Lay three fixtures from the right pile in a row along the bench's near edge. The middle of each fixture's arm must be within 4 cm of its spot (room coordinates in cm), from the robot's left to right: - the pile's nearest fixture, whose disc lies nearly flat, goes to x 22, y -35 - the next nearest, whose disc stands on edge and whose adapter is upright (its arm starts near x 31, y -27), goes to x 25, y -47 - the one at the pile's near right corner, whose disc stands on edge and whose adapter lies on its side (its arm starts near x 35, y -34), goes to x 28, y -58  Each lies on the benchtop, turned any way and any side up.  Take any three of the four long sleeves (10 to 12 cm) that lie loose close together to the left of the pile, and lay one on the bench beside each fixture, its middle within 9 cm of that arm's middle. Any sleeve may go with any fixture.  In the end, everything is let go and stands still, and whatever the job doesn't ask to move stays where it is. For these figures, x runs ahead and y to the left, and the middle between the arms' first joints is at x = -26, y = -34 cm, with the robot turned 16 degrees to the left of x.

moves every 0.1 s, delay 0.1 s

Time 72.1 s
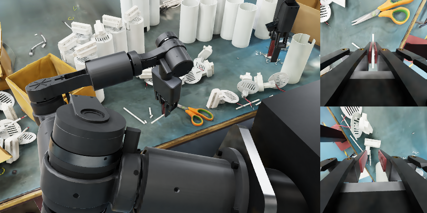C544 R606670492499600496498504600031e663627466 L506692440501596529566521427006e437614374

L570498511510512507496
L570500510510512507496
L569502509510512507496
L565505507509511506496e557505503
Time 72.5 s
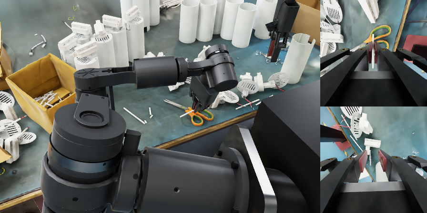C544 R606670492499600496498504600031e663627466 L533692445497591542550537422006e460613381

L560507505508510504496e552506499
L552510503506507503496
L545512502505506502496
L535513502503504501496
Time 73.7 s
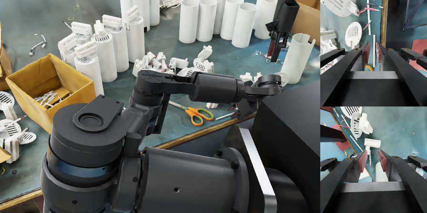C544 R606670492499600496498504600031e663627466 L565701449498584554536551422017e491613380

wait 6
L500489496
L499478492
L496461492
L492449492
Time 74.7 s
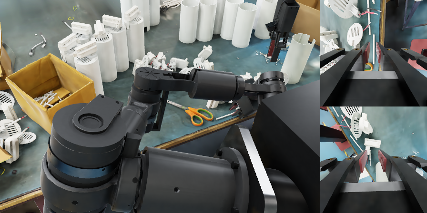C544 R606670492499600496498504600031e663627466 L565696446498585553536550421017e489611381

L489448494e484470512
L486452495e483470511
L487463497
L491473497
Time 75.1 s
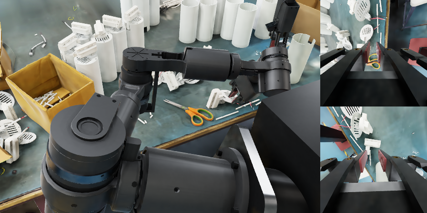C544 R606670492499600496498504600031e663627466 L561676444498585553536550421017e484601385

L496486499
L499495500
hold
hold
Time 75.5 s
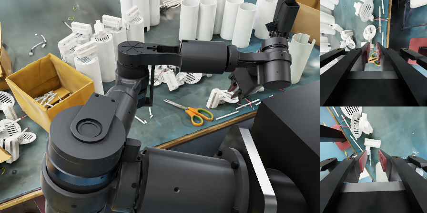C544 R606670492499600496498504600031e663627466 L559671443498585553537550421017e482598386

hold
hold
hold
hold
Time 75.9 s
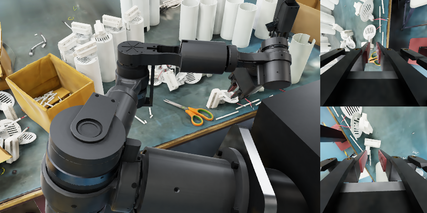C544 R606670492499600496498504600031e663627466 L559671443498585553537550421017e482598386

hold
hold
hold
hold
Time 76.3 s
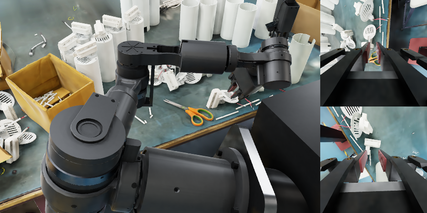C544 R606670492499600496498504600031e663627466 L559671443498585553537550421017e482598386

hold
hold
hold
hold
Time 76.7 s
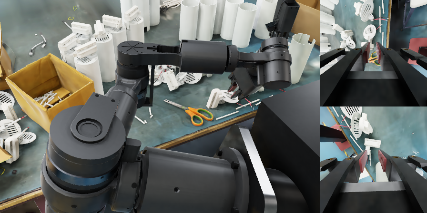C544 R606670492499600496498504600031e663627466 L559671443498585553537550421017e482598386

done
